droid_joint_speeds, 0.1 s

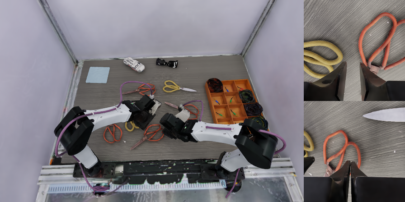R joints 58 83 39 -15 21 81, 195 -37 54, 55 23 -80, -33 -82 -46, 0. L joints -47 94 56 -31 -3 -7, 224 72 50, 27 -23 -93, -63 -77 0, 24. Camera -169 -4 955, 51 3 -86, 2 -100 -3

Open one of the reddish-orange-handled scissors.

[0.02, 0.03, 0.01, 0.04, 0.04, 0.04, 0.99, 0.00, -0.01, -0.02, 0.03, -0.01, 0.03, 0.75]
